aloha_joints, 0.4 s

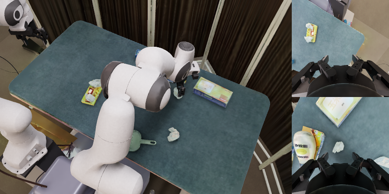R joints 6 29 -7 -112 5 141 1, 619 -261 79, 0 0 -100, -77 -63 0, 85. L joints 11 -20 15 -141 6 122 128, 386 443 282, 0 1 -100, -48 88 1, 84. Camera -131 -466 1179, 47 25 -84, 48 -88 1
[0.187, -0.349, 0.264, -2.462, 0.111, 2.122, 2.227, 0.99, 0.098, 0.512, -0.114, -1.950, 0.090, 2.456, 0.020, 1.00]

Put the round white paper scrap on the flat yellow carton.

[0.187, -0.349, 0.264, -2.462, 0.111, 2.122, 2.227, 1.00, 0.089, 0.553, -0.110, -1.910, 0.096, 2.456, 0.012, 1.00]
